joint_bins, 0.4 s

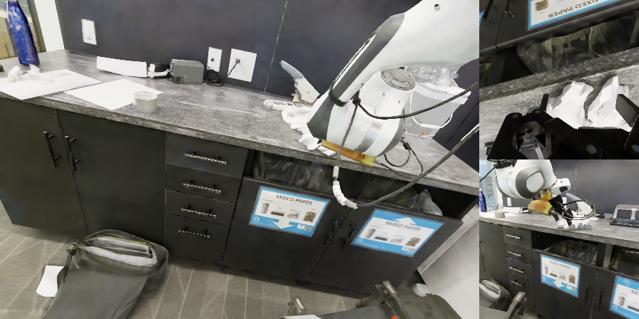R joints 22 22 -24 -138 31 195 3, 618 -116 45, 55 -24 -80, 53 84 11, 88. Camera 26 377 372, 80 -26 -54, -18 -97 18

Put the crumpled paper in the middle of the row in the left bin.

126 126 116 146 124 101 125 255
